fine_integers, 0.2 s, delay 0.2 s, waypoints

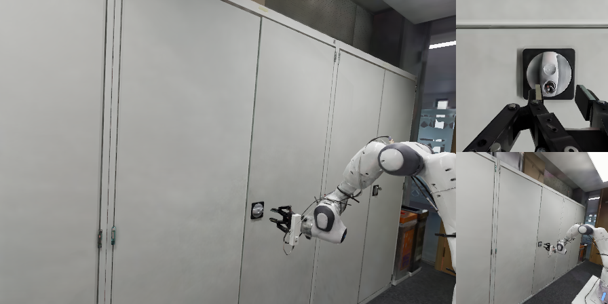R 764 24 243, 96 28 0, 0 0 100, 41. Camera -141 988 650, 80 -59 -8, -58 -81 7
76365,2354,24299,10628,14085,14139,4145

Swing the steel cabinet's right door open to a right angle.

78753,3094,24299,10644,14100,14111,4105
